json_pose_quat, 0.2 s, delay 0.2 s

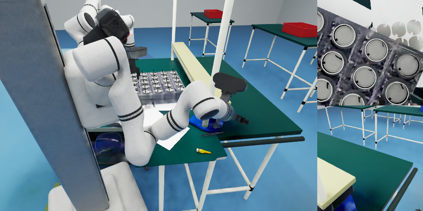R 426 -314 204, 77 24 -58, 30 -95 0, 62. L 225 303 136, 0 0 -100, -100 -9 0, 61. Camera -70 -654 629, 36 73 -58, 90 -44 0
{"right": {"position": [0.426, -0.314, 0.204], "rotation": [0.069, -0.880, -0.135, -0.451], "gripper": 0.062}, "left": {"position": [0.225, 0.303, 0.136], "rotation": [0.002, -0.740, 0.673, -0.002], "gripper": 0.061}}

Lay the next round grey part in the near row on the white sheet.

{"left": {"position": [0.224, 0.301, 0.119], "rotation": [0.000, -0.741, 0.672, -0.001], "gripper": 0.062}}
